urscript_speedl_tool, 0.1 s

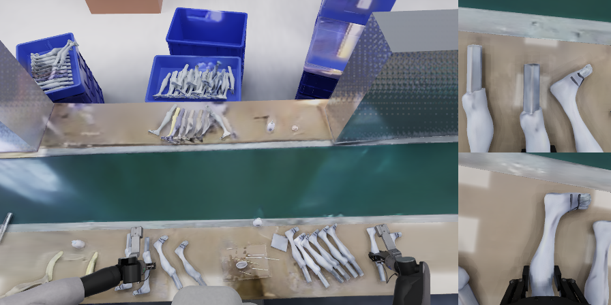R 653 1280 211, 9 94 34, 98 -14 13, 33. L -339 1282 156, -2 99 14, 99 0 14, 32. Camera 1309, 1 87 49, 100 -1 0

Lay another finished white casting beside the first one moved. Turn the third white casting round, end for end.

speedl(in_tool([0.006, 0.006, -0.005, 0.00, 0.00, 0.00]), a=5) # right
rq_move(255) # right
speedl(in_tool([0.000, 0.005, -0.003, 0.00, 0.00, 0.00]), a=5) # left
rq_move(255) # left
